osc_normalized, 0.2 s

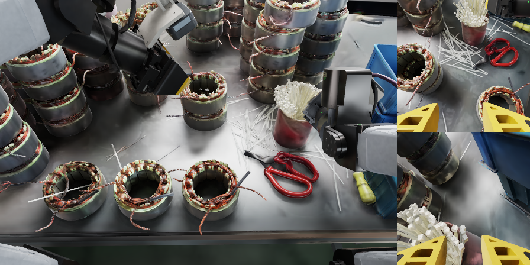R 345 -274 123, 81 -31 -49, -55 -69 -47, 26. L 296 35 259, 32 -68 -66, -90 -43 1, 34. Camera -93 -2 539, 67 1 -74, -1 -100 -2

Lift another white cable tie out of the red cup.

[0.000, 0.000, 0.000, 0.000, 0.000, 0.000, 0.44, 0.002, 0.001, 0.001, 0.000, 0.000, 0.000, 0.26]
